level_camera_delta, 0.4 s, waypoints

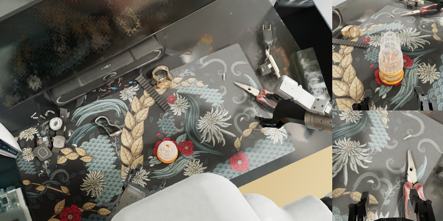R 259 1080 277, -60 73 32, 47 0 88, 62. L -39 1081 99, 48 40 78, 85 0 -52, 65. Camera 1149, 0 97 24, 100 0 0

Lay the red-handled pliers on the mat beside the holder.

R545503529497500495501 L500500500500500500501
